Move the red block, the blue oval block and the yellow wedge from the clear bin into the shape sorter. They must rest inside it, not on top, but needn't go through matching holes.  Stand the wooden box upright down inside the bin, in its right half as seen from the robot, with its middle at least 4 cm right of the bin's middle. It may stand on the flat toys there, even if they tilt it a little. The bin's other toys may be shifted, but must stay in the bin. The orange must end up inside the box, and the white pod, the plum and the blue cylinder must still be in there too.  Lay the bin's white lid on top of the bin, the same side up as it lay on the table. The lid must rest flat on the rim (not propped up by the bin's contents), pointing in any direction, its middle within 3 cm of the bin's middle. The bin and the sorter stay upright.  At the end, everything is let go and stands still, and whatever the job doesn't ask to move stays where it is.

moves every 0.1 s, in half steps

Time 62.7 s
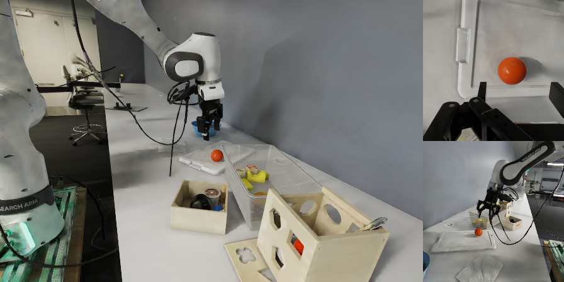C519 R507561445513596524551473582074e403448380

R511508509
R509506505
R507502501
R506498500
R504496498
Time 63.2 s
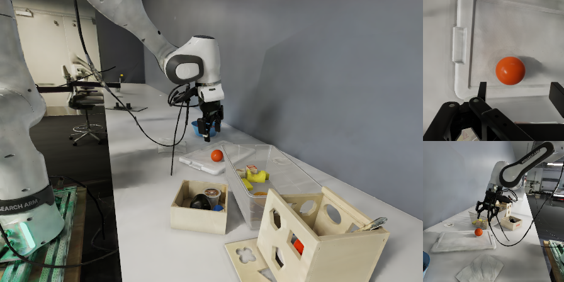C519 R508562446514596523551473581074e405449381

R503496500
R503496500
hold
hold
hold
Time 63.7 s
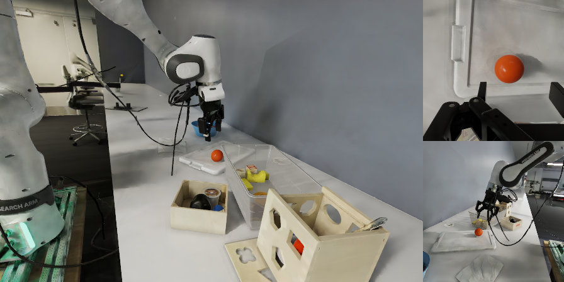C519 R508562446514596523551473581074e405449381

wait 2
R506528505
R512558510
R513556509
R518568516
R520566517
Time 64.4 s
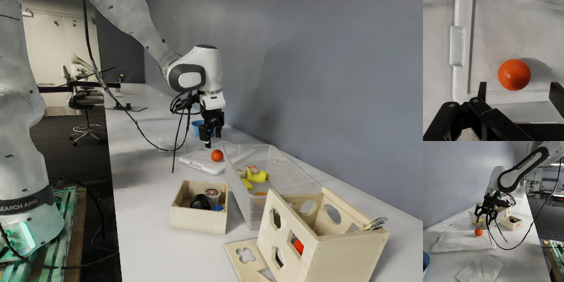C519 R509570447513596523552474581074e410450383

R518562518
R517556517
R515540513
R514532512
R512526510
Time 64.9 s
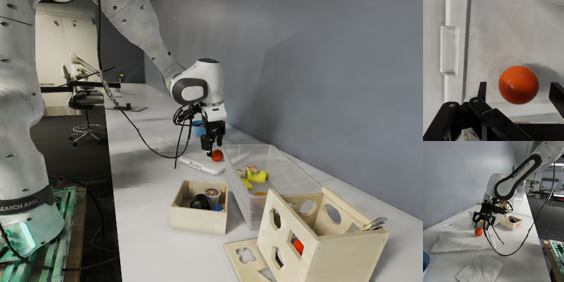C519 R511579449513597523551474582074e417453385

R511522509
R509522508
R509520508
R509520508
R509520508
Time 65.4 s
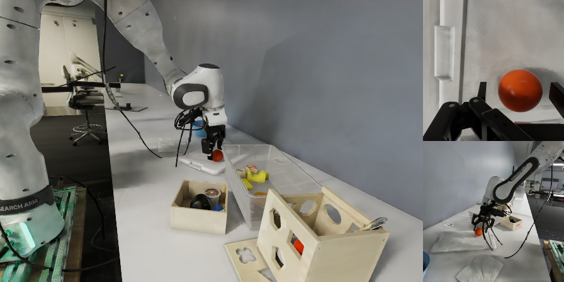C519 R511583450513597523551474582074e420455386

R508516507
R507512504
R506506502
R506502502
R506500502
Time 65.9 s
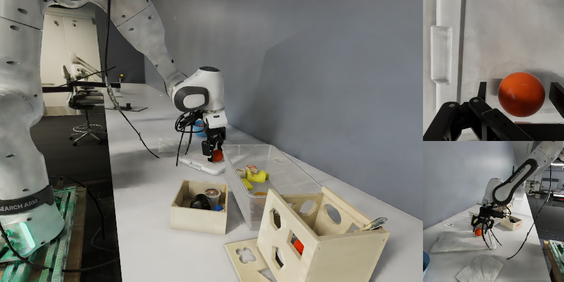C519 R512584450513596523551474582074e421456387

R504500501501500496460
R504500501501500498460
R501502498501500498460
R498502499500500500460
R498500499500500500460
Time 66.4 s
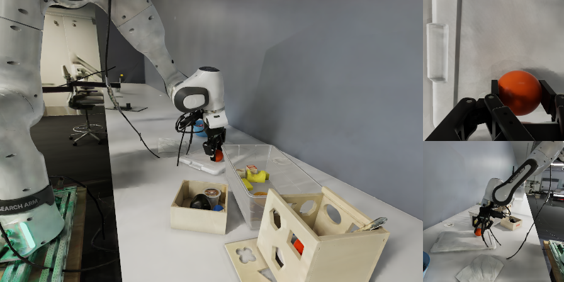C519 R513584451514596523551473582049e422456387

R498500499500500500460
R498500499500500500460
R498500499500500500460
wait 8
R494472492
R489442485
R477402462
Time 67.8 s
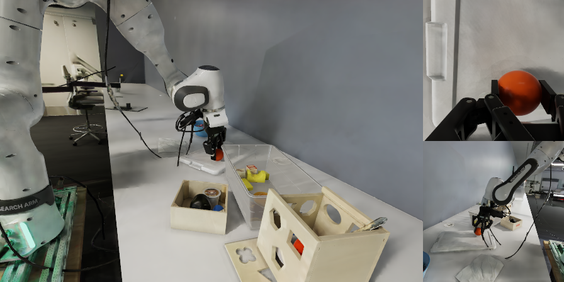C519 R513582451515596524551472582049e419455386

R463370442502496501490
R444366409502494504490
R428376388505490504490
R422410382505490504490
R422440388505490504490
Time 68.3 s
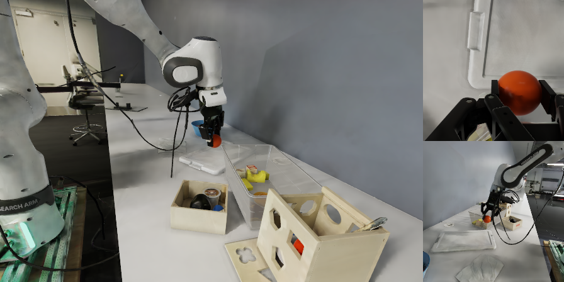C519 R508563435514596524549472583049e402448379

R425462401505490504490
R440476432505490504490
R446484435506490502490
R447486430506490502490
R446488419507490504490
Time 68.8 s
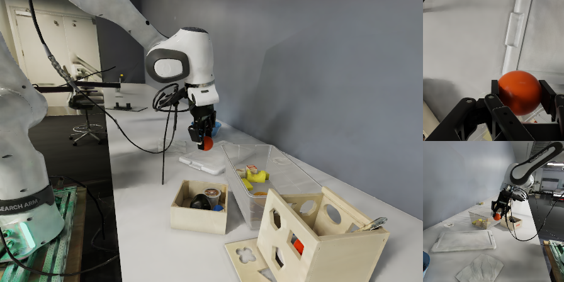C519 R500561420512596524546473585049e391446374

R456486435507492504490
R458484432509492502490
R459484431509490502490
R459486419509488502490
R464486437509490502490
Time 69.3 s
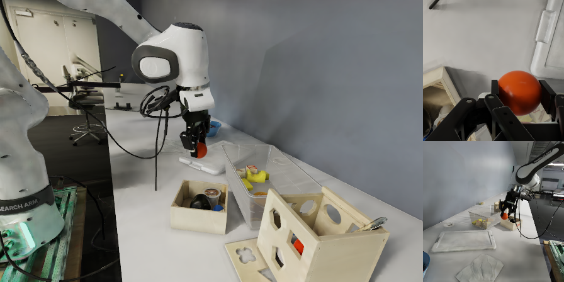C519 R495562405509596526543473586049e385446370

R468486436509492502490
R471488433509490502490
R473490421510490501490
R478488436508490499490
R481490433507490501490
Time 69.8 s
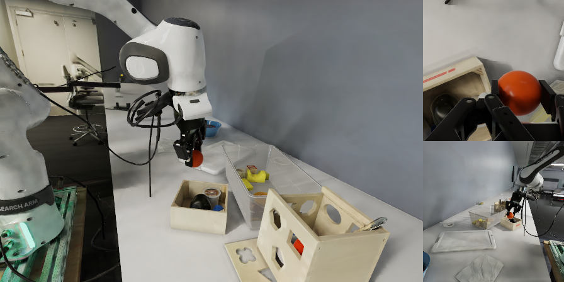C519 R492562391508596528541471586049e381446367

R483490437507490501490
R484490436507490501490
R487490439504490501490
R488490453504490501490
R490488462503492500490
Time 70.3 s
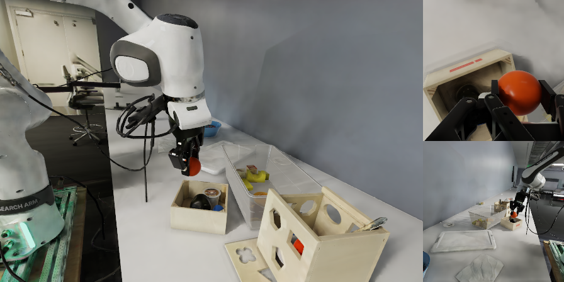C519 R491563380507595531539469587049e381446366

R492488469503492500490
R495488472502492501490
R495488475502492501490
R497488476502492501490
R498488475503492503490
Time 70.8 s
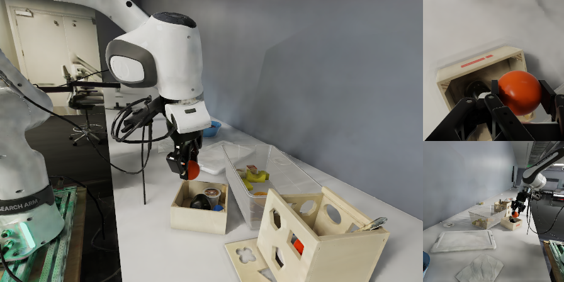C519 R490564376507595531538469587049e381446366

R500488476503492503490
R501488477503492503490
R502488483502492501490
R503490487502494501490
R504490493502494501490
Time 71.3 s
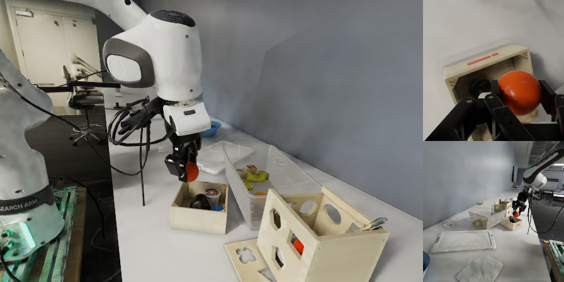C519 R490563373507595531538468587049e381446365

R504490493502494501490
R504490493502494501490
R504490493502494501490
R502490494
R503494497
hold
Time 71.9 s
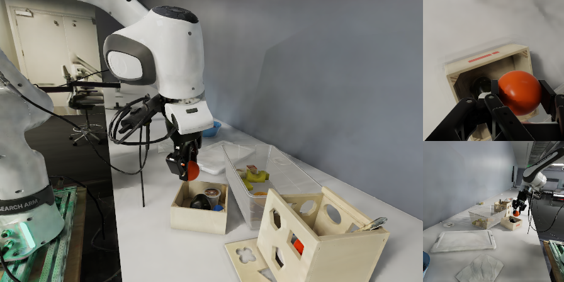C519 R490562373505594532536468588049e381446365

hold
hold
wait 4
R502518507
R505536515
R506552521
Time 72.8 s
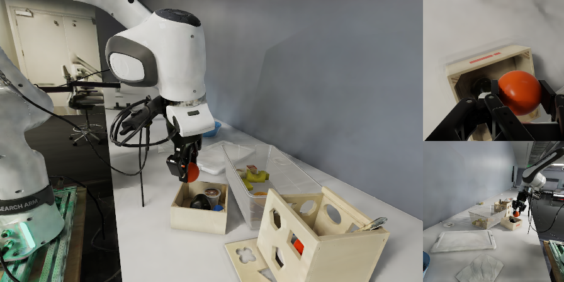C519 R490564372504595532535469588049e383446365

R509560526501502498490
R509558529
R509550529503504497490
R508538525502504494490
R506530524502504494490
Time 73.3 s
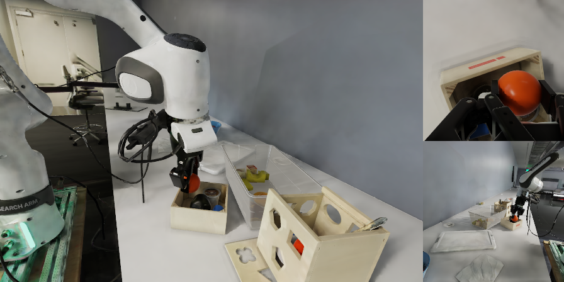C519 R491572374502595531535470589049e390446366

R506526524502504494490
R504524522502504494490
R504524522502504494490
R504526522502504494490
R504522520502504494490
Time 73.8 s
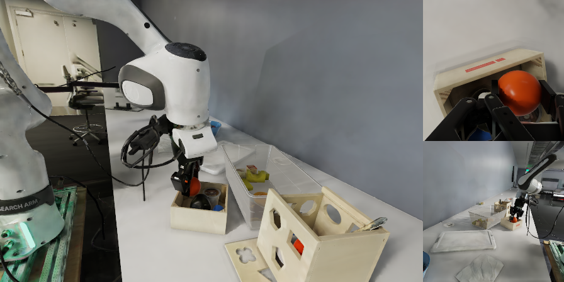C519 R491576376502595531535470589049e393446367

R503518518502504494490
R503512515502504494490
R503508515502504494490
R503506515502504494490
R503506515502504494514
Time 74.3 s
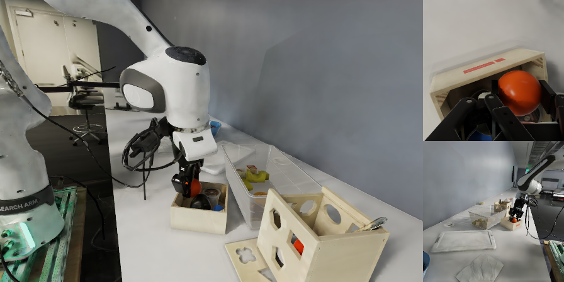C519 R492577377503595531536470588049e394446367

R500506513502504494512
R498504509503502497512
R497500503501502498507
hold
R500496500
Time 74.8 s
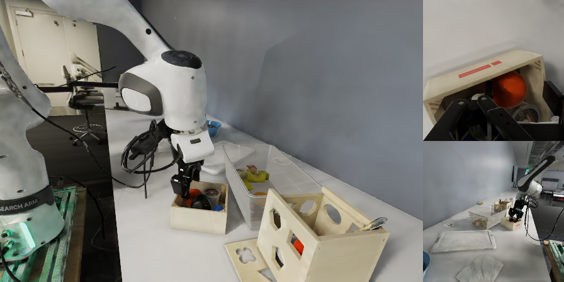C519 R492578378505595532536468588061e394446367

R500496500
R500496500
R500496500
R498496499
R497496500
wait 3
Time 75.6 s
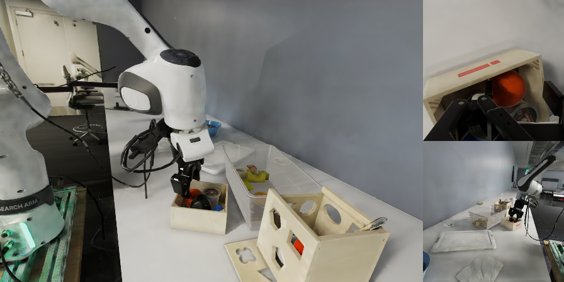C519 R492578378506594532536468588061e393446367

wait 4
R499476492
R499454483
R502442483489490501462
R504436483476482503462
R512448495468476504465
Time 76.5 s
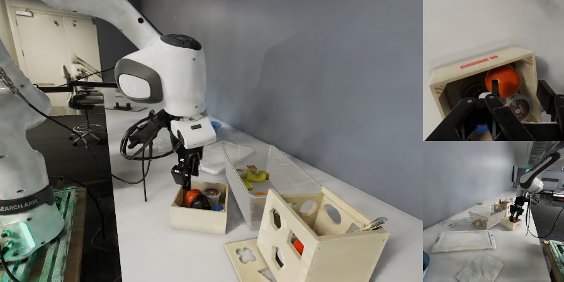C519 R492571377505596528531472591044e388446366

R519460509462474504475
R527478518464476506484
R528488519468480507494
R531496516474482506500
R531502511478486507500
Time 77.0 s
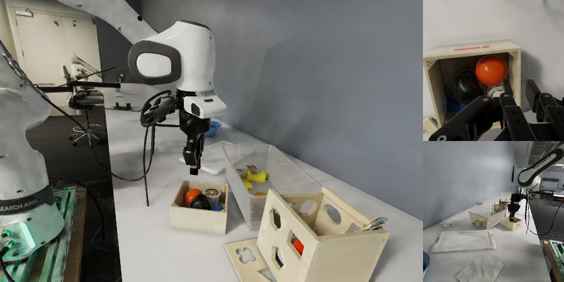C519 R495566382503599511518488598023e387446369

R530506508482490506500
R529508506483492507500
R526508507485492505500
R525508508486492507500
R526506509486492507500
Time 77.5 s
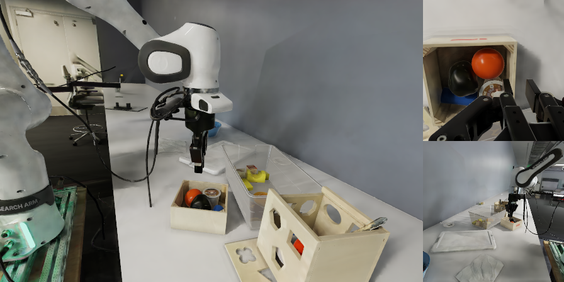C519 R497566384502600505514495599023e390446370

R525506508488494505500
R520506504489496506500
R517508502492498506500
R514508499492498506500
R513506498493498505500
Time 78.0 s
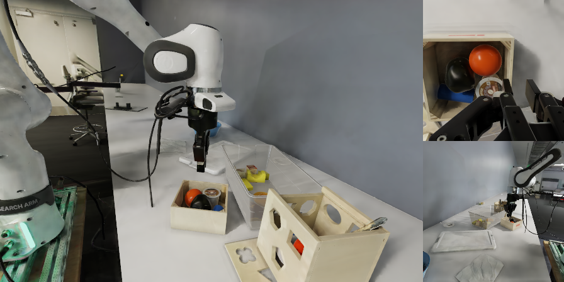C519 R498566385502600503513497599023e392446371

R513506498493498505500
R513506498493498505500
R511506499495498503500
R510506501
R506504500
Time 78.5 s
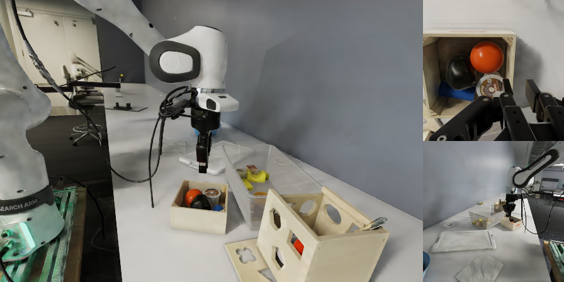C519 R500567385500600500512500599023e394446371

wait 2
R496496499
R496496499
R496496499
R496496499
R496496499
R496496499
R496496499
R496498499
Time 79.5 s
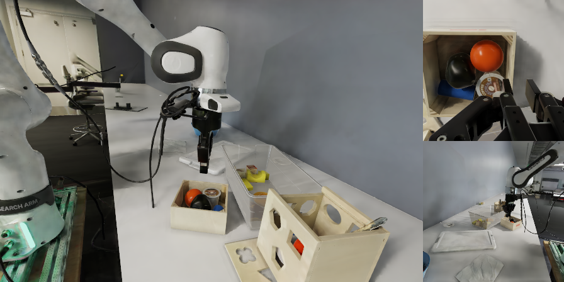C519 R500567385500600500511500599023e395446371

R496500499
R496500499
R496502499
R496502499
R496502499
hold
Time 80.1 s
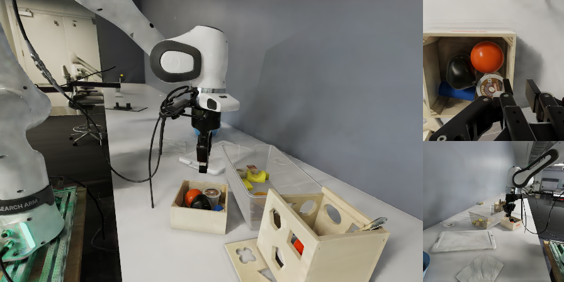C519 R500566385500600500511500599023e395446371

hold
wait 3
R503520500
R504536498
R505546497
R510546498
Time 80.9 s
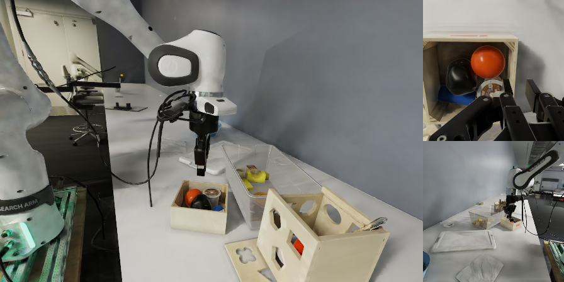C519 R498569385500600500511500599023e395446371

R511544499
R514540499
R514536499
R514534499
R514534499
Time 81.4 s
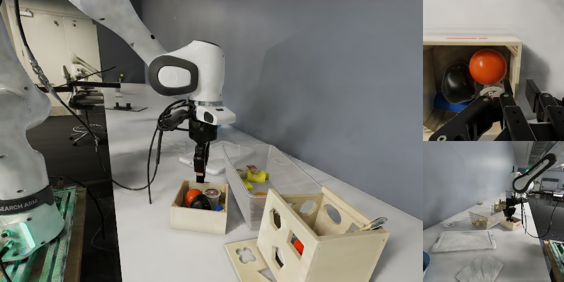C519 R498574385500600500511500599023e398447372

R514532499
R514530499
R514524499
R514520499
R514516499
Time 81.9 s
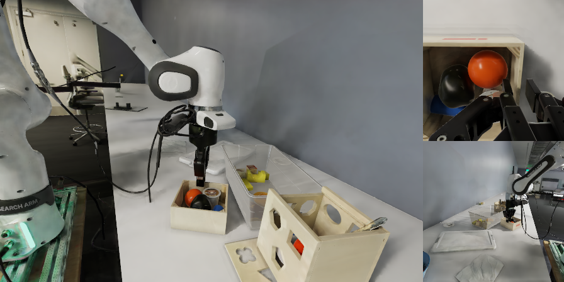C519 R498577385500600500511500599023e400447372

R513512500
R511512499500502500477
R511512499500502500477
R511512499500502500479
R511508499500502500489
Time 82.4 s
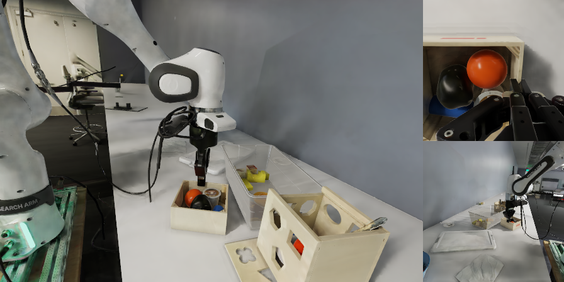C519 R499578385500600500512500599005e401447372

R510506501500502500495
R510506501500502500495
R508506499500500500495
R506506500
R504506501
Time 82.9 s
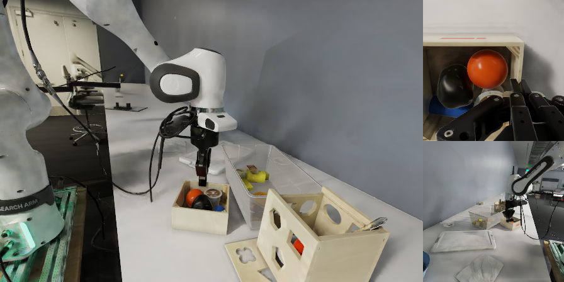C519 R500578385500600500512500599005e401447372

R503506500
R502506501
R500506500
R500506500
R500506500
R499506502
R499506502
R497506500
R497506500
R497506500
R497506500
R497506500
R497506500
R497506500
R497506500
R497490500
R494474500
R486462498
R477448499
R466438497
R459430496
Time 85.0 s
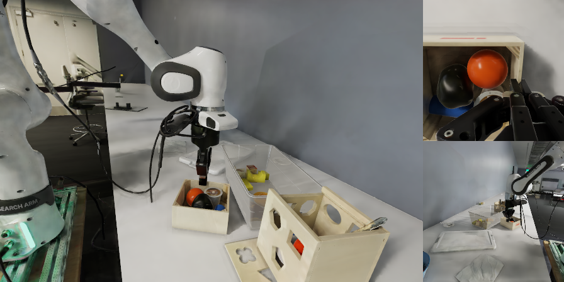C519 R500576385500600500512500599005e401447372

R461434496
R464444496
R467458495
R469466497
R469470497
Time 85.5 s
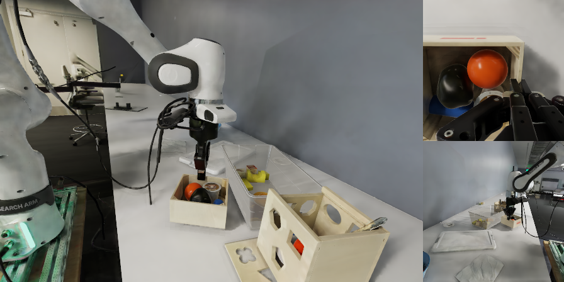C519 R498573384499600500512500599005e397446372

R471468496
R477468499
R486468498
R494474500
R500484500
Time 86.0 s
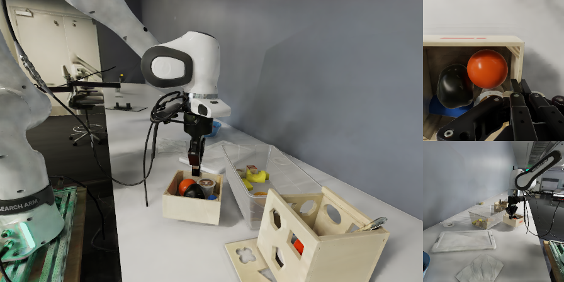C519 R495569384499600500512500599005e392446371

R503494500
R504502501
R504506501
R506506502
R506506502
R506506502
R506506502
R506504502
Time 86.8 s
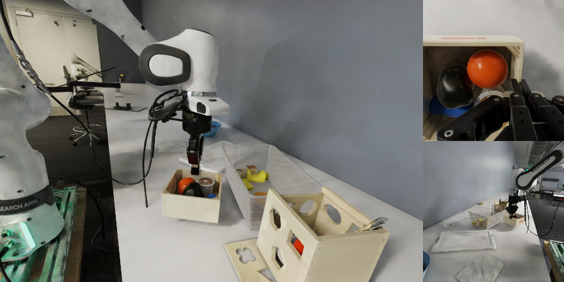C519 R494569384500600500512500599005e391446371

R507502501
R509500502
R509498502
R509498502
R507498501
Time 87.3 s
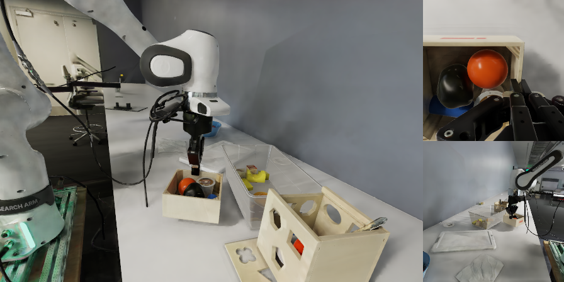C519 R495569384500600500512500599005e391446371

R504500501
hold
hold
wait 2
R500472500
R500444500
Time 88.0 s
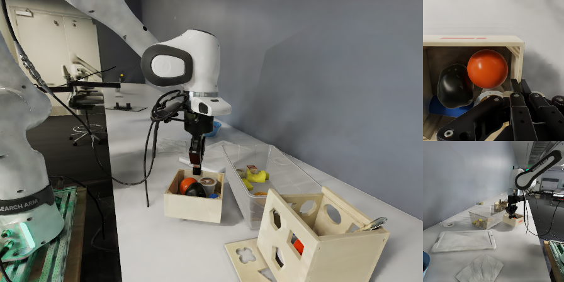C519 R496568384500600500512500599005e391446371

R500402500
R496368499
R496346499
R497336500502498501495
R506340500500496503495
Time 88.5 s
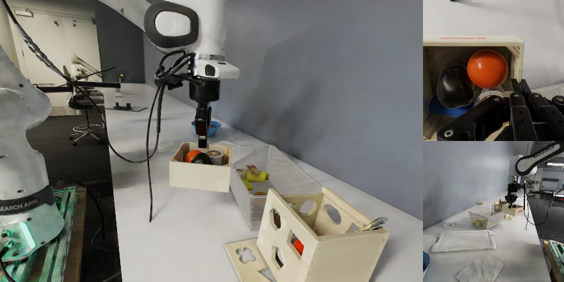C519 R499545385501600500512500599005e385446370

R514346502500494503495
R544370507500492503495
R570390510499490504495
R586446513500488506495
R595496513499488507495
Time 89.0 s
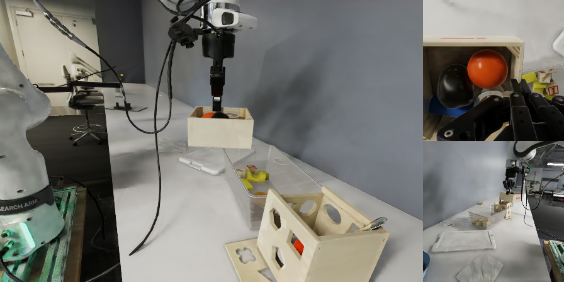C519 R508523386504600500507499600005e388446370

R595532513499490510495
R590552512499490510495
R590556512500490506495
R590556512500490503495
R587552512502488501495
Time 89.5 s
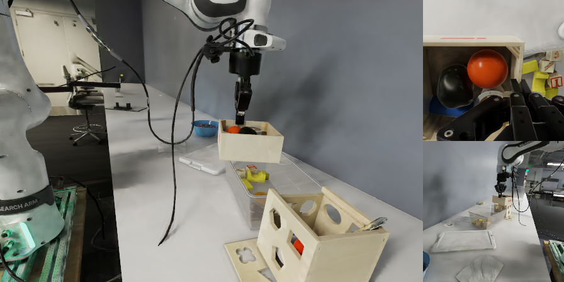C519 R524533388500600499501501600005e406448373

R579546513502488501495
R570540510502488501495
R559532508502490501495
R547524506503492500495
R540516506503492500495
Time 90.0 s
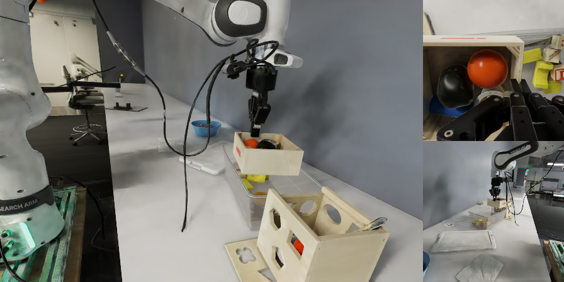C519 R534541390500600499495501600005e418452375

R533512505503492500495
R527508505503492500495
R523508504503492500495
R521508503503492500495
R520508504503492500495
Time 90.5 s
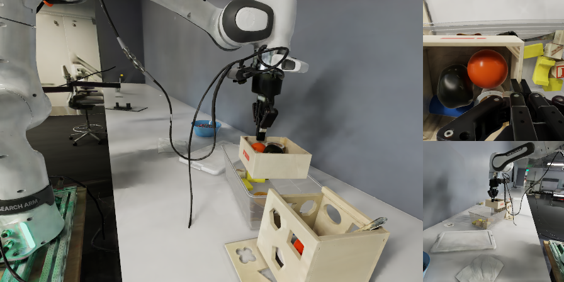C519 R538544390500600499490501599005e422454376

R520508504503494500495
R516506503
R511502502
R509500502
R506498502
